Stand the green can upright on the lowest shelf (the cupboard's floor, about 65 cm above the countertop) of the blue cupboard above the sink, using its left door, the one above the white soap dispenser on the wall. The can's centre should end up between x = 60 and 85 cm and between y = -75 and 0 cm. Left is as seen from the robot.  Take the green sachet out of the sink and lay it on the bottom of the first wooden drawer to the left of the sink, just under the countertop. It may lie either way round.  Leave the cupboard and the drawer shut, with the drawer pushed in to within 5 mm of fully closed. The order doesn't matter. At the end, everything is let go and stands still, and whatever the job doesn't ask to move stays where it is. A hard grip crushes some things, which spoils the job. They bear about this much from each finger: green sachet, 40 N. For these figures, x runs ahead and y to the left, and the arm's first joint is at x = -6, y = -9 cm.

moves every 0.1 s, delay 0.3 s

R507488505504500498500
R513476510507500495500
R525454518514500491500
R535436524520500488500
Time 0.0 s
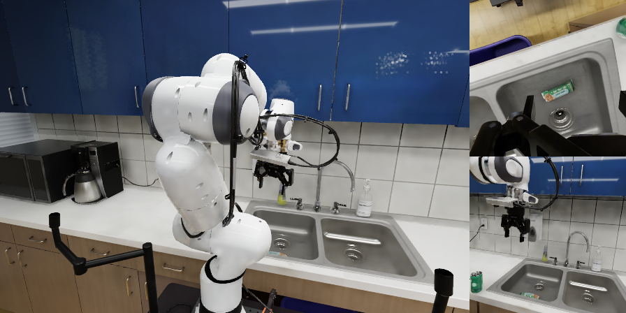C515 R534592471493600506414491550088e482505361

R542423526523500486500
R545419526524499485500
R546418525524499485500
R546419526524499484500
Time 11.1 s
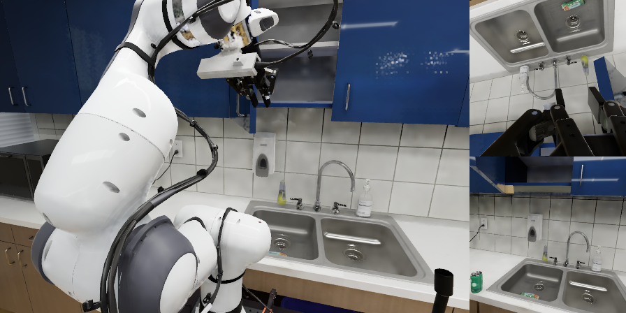C515 R519507416532580552413503549031e463548319

R531543556488460503509
R523547569492459501514
R518550579496460499507
R514552586499460498512
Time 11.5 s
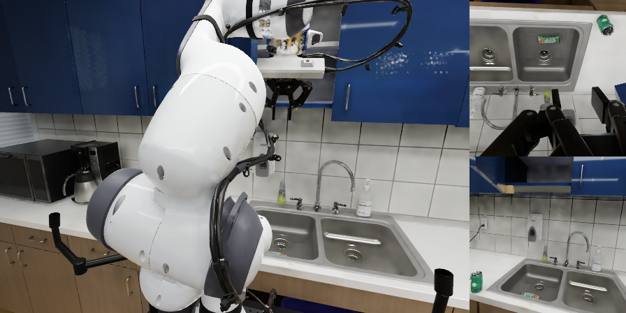C515 R531517421504590544401498512042e483538320

R511553588501460497506
R510554588502460497511
R509554588503460497506
R508554589503460498513
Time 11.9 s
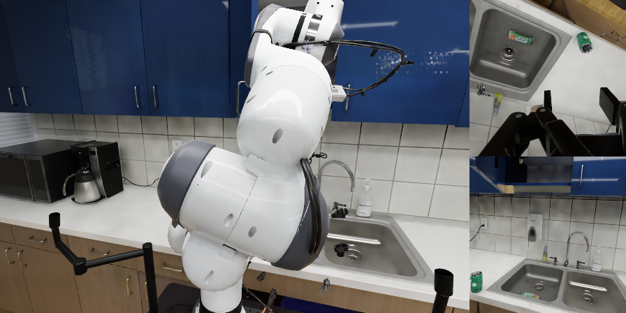C515 R537530440483591538405495469057e503532325

R508553589502460498509e556474573
R507554588502461498514e551474581
R506554586503462498507
R500559581503464500515
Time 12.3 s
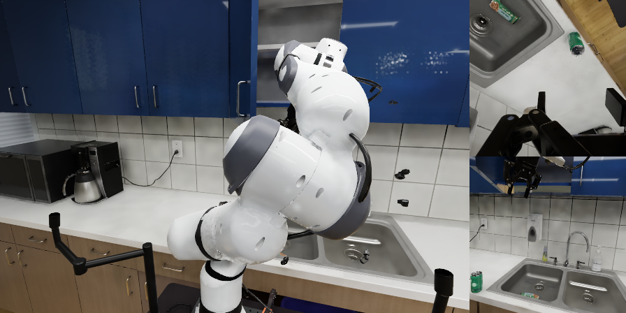C515 R539546463466589531426495433069e522527338

R494564575504466502508
R484570563504469505507
R475574552504472508500
R466577537504477512500
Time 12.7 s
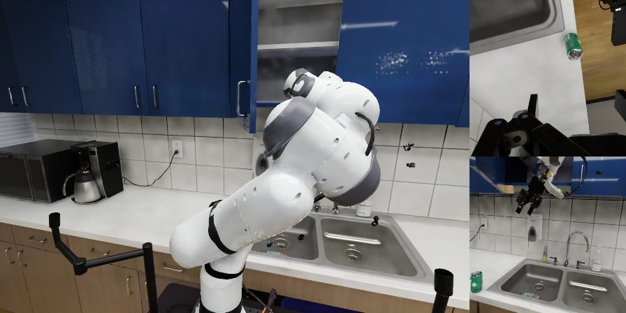C515 R541564484453587518458496409084e538523358

R459578526504480515500
R450577513504485518500
R443577504504487520500
R438577498503489521500
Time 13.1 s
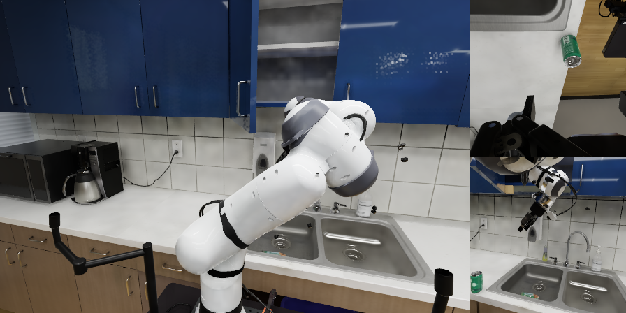C515 R536587496442581505486496401088e548527375

R435576495503490522500
R435575495503491521500
R436573495503492521500
R442565497503493518500
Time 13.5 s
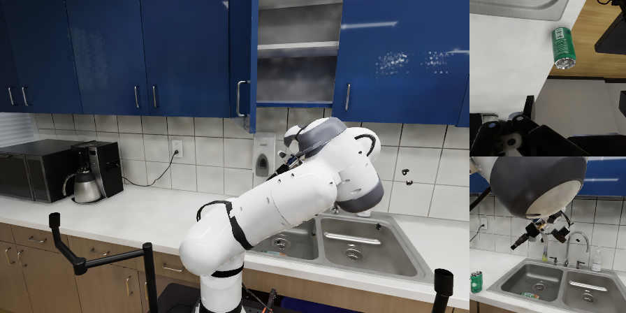C515 R524610495427569497500495400088e558538381

R448557499503493515500
R462537503502495509500
R474521506502497504500
R484509509
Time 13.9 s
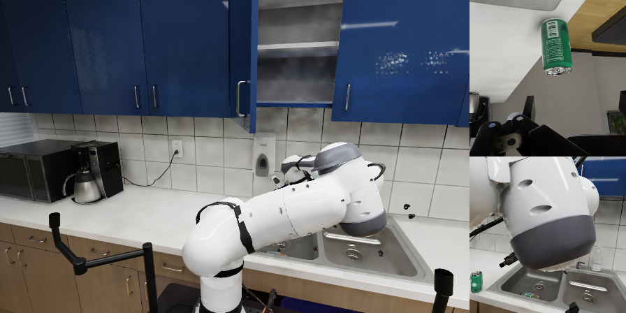C515 R509631491415551491509497400088e566553384

R491505509502499497500
R493505508502499495500
R493505508502499495500
R492504506501499496500
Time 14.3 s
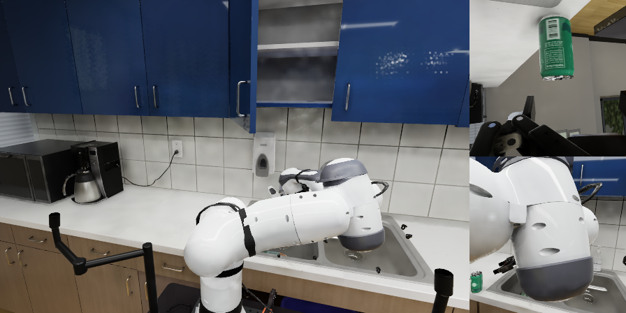C515 R503637490410543490511499401088e569562386

R492502504
R494501501
R497500499
hold
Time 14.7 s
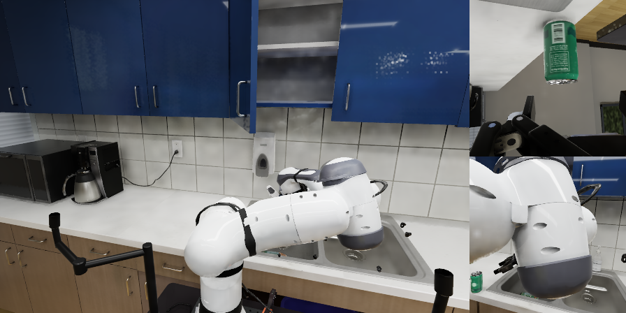C515 R503638492412546490512501401088e569562387

hold
R501499498
R501499498
hold
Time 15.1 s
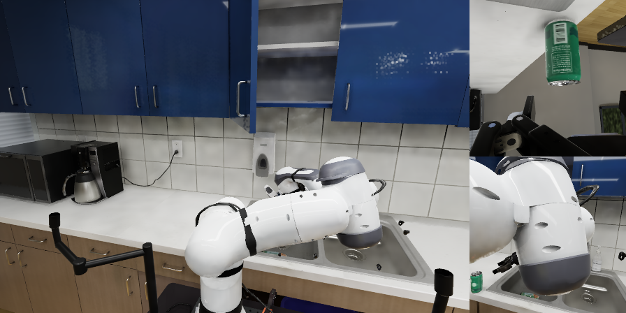C515 R501639492413547489512500401088e569562388

hold
hold
hold
hold
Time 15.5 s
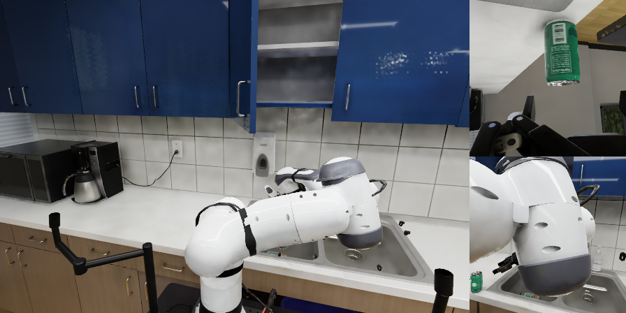C515 R501638492412547489512500401088e569562388

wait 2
R488508500
R476515498
R463524497
R455530495
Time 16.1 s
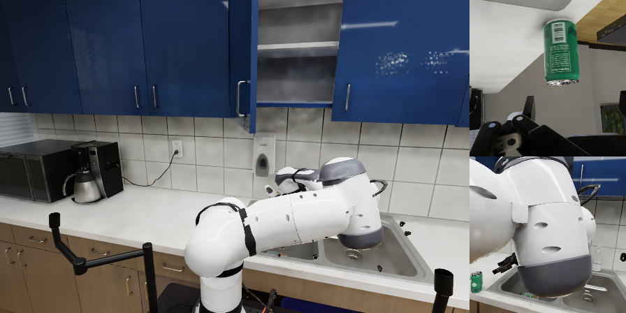C515 R501638492412547490512500401088e569562387

R456530496
R461528497
R469523499
R475521499
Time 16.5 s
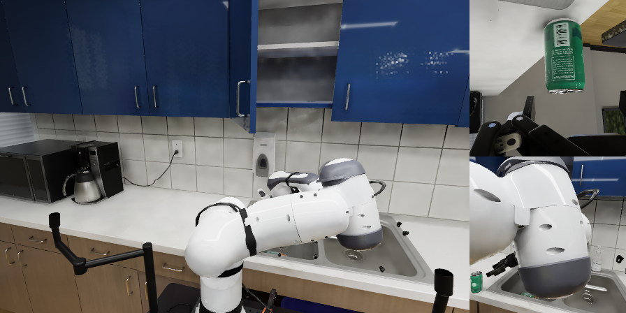C515 R492643491413548490511500401088e569563388

R478519499
R479519499
R479519499
R479519499
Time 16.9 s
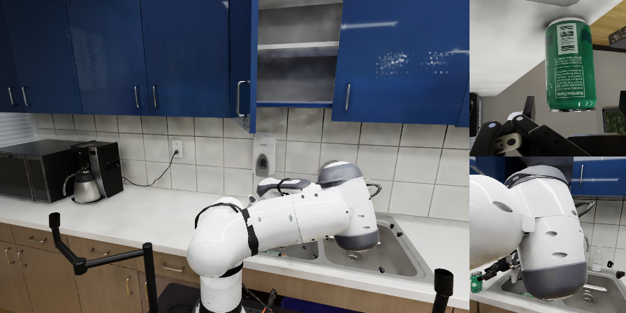C515 R482649490412547490512501401088e569566392

R485516499
R491512500
R496509500
R499508500
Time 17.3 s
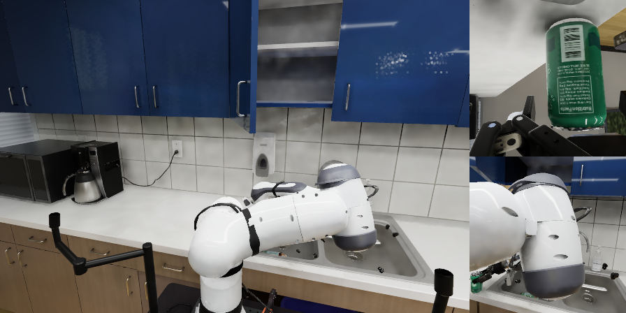C515 R476652490412547490511501401088e570568394

R500508500
R500507500
R499505501
R500503502
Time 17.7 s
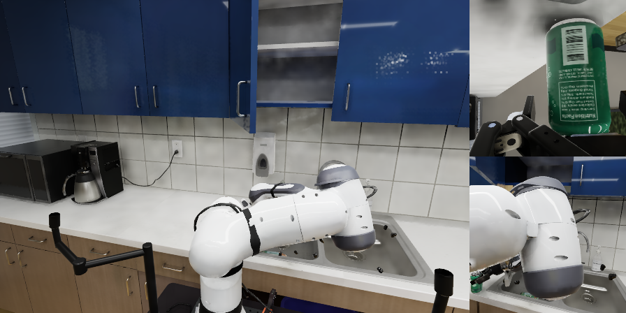C515 R475653489412547490511500401088e570569395

R500501502
R502501502
R502500502
R502500501
